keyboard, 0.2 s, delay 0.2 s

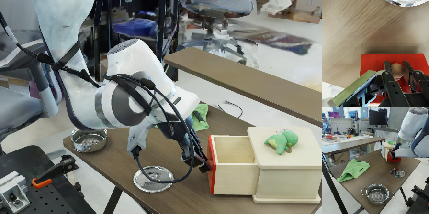R 99 592 740, 50 86 0, -1 0 100, 24. Camera 649, 0 51 86, 100 0 0

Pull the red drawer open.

> x24
